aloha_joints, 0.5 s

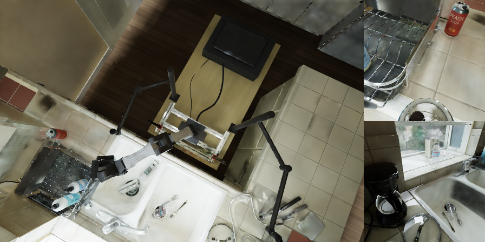R joints -34 128 108 -20 33 16, 432 -390 112, 23 -81 -54, -93 -35 13, 58. Camera 136 -12 1233, -13 -7 -99, -46 89 0
[-0.594, 2.229, 1.880, -0.349, 0.572, 0.274, 0.78]

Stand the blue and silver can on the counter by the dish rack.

[-0.687, 2.409, 2.206, -0.392, 0.714, 0.300, 0.70]
